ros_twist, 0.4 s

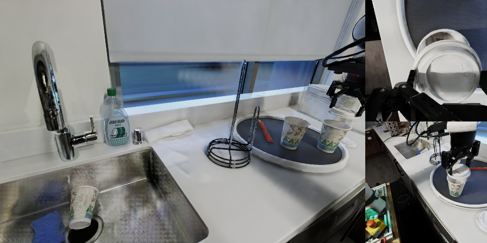R 487 -251 182, 0 0 -100, 100 1 0, 80. Camera 146 547 392, 84 -36 -41, -37 -93 5

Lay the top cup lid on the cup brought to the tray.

twist: {linear: {x: 0.005, y: 0.018, z: -0.035}, angular: {x: 0.00, y: 0.00, z: 0.00}}
gripper: {position: 0.040}
